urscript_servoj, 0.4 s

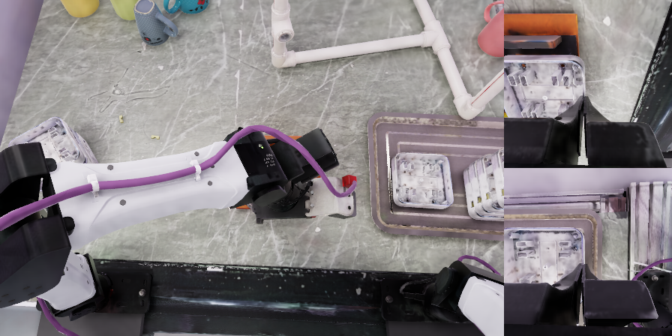R joints -19 62 43 -58 41 69, 148 -446 118, -5 -68 -73, -100 6 1, 3. L joints -63 104 71 -42 7 26, 153 -15 59, 1 -29 -96, -100 0 -2, 2. Camera -2 7 706, 34 3 -94, 3 -100 -2
servoj([-0.3236, 1.0837, 0.7449, -1.0117, 0.7195, 1.2102]) # right
rq_move(247) # right
servoj([-1.1046, 1.8129, 1.2332, -0.7342, 0.1157, 0.4494]) # left
rq_move(248) # left

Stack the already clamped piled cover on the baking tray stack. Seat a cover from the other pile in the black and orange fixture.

servoj([-0.3222, 1.0817, 0.7143, -0.9775, 0.6918, 1.2068]) # right
rq_move(255) # right
servoj([-1.1086, 1.8195, 1.2477, -0.7066, 0.1230, 0.4521]) # left
rq_move(255) # left
